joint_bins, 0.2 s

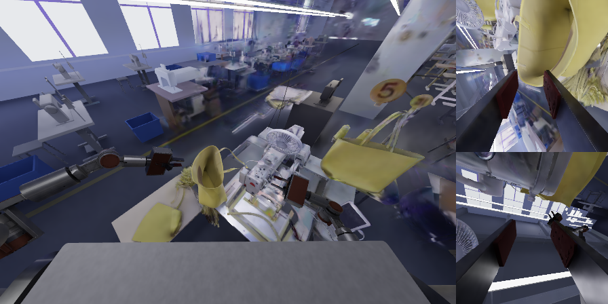R joints 97 -66 -94 -73 123 65 63, 445 -264 307, 48 87 4, -84 48 -24, 43. L joints -115 -40 137 -107 108 -35 -62, 529 269 373, 45 -69 -57, -27 51 -82, 31. Torso joints 364. Base. Camera 59 -3 932, 70 0 -71, 0 -100 0

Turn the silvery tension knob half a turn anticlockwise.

113 134 136 138 144 114 147 128 128 128 128 128 128 128 128 88 128 128 128 128
